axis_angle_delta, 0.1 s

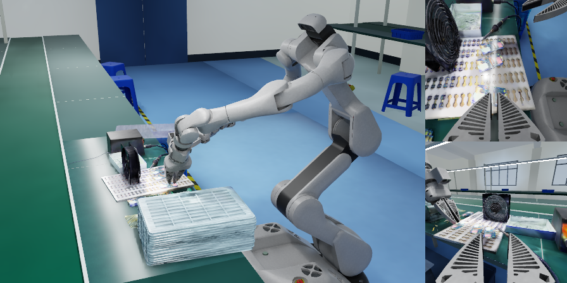R 526 -237 78, 88 42 -21, 43 -90 0, 54. L 627 12 36, 3 -56 -83, -100 -5 0, 12. Camera 1061 1690 833, -32 -88 -34, -94 34 0

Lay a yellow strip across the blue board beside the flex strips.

right gripper: 5.4
left position: 0.0 0.0 0.0; rotation: 0.42 -0.56 0.71 0.2; gripper: 1.5
